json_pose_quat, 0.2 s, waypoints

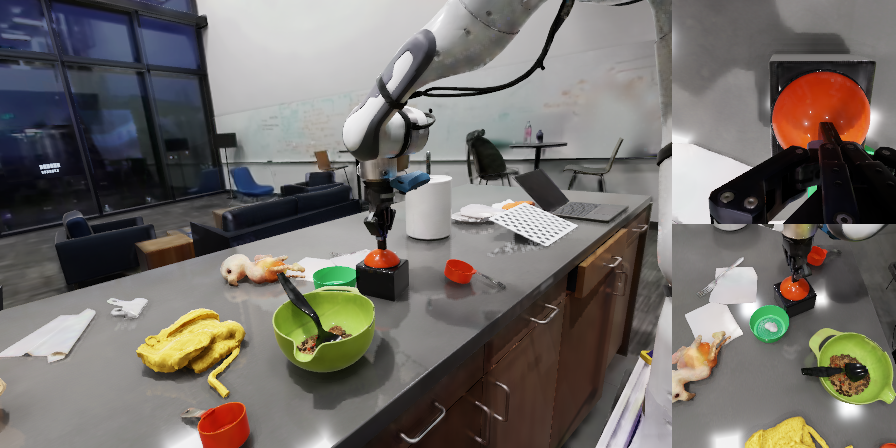R 567 -111 124, -1 0 -100, -25 97 0, 0. Camera 27 487 397, 74 -62 -25, -66 -75 -8
{"arm": {"position": [0.567, -0.111, 0.124], "rotation": [0.003, 0.125, -0.992, 0.000], "gripper": 0.000}}

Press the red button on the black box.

{"arm": {"gripper": 0.040}}
